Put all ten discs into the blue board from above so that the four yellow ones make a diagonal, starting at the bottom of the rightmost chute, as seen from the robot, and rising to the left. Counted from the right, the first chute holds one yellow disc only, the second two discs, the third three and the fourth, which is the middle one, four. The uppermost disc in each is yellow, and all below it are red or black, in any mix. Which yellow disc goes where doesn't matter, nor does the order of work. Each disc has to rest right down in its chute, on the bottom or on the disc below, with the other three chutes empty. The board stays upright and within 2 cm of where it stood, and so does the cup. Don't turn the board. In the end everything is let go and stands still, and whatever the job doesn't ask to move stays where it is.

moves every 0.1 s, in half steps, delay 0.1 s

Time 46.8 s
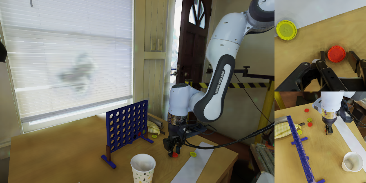C514 R546621397500600500414500449046e610463384

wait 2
R500500500500500500460
R500500500500500500460
R500500500500500500460
R500498500500500500467
R500488500500500500469
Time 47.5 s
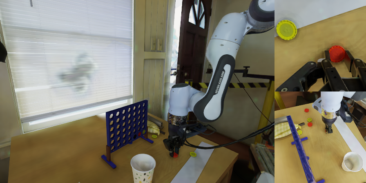C514 R546621397500600500414500449031e610463384

R500476500500500500470
R491450502505498504469
R487424502512498506490
R477402502525494514490
R476390501534494519490
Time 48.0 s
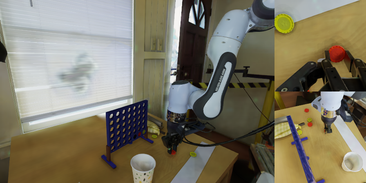C514 R542616398497600503414499449031e612460381

R474386499541492522490
R473386497541492525490
R470388500542492526490
R465390503540494527490
R462394506540494530490
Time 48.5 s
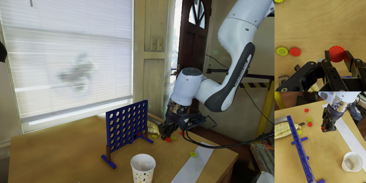C514 R533597400481594528418500443031e617452368

R459396508540494530490
R452398513541494529490
R446396518541494529490
R440396517543494531490
R439396515543494531490
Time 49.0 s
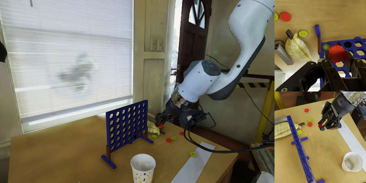C514 R524579401462579548421499438031e624448360

R438398514542494533490
R437398512542492533490
R435402516542492533490
R433404517539492533490
R431412524539492533490
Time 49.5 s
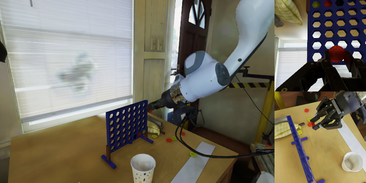C514 R512562404445554564424500435031e627446356

R425420531538490534490
R432448533535492531490
R439478533529492526490
R450502527524494519490
R460512520517496512490
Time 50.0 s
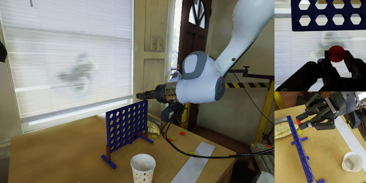C514 R500548410432525569428499430031e624447356

R468518514513498510490
R476520508510498507490
R481522504509498506490
R484524505508498504490
R486520505508498504490
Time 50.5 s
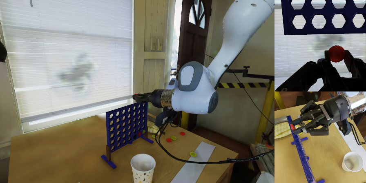C514 R496551413430515569430499429031e617450358

R490520503507500502490
R491520502
R493516500
R493510500
R496506501
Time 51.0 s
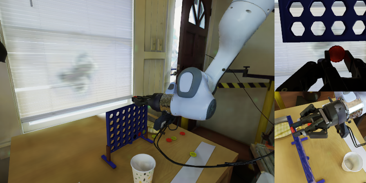C514 R495554413429512569430499429031e614452359

R496504501
R496504501
R498504501
R500504503
R501502504
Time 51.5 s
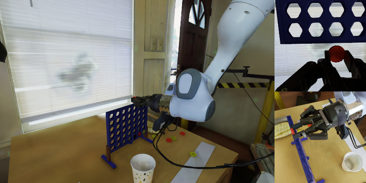C514 R495554413429512569430499429031e613452360

R502500506
R502498503
hold
hold
hold
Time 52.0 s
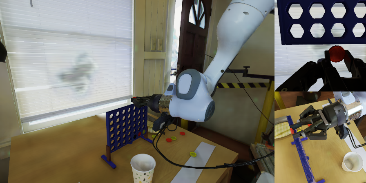C514 R495554413429512570430500429031e613453360

hold
R501504502
R501508502
R501514502
R500520500
R500518500
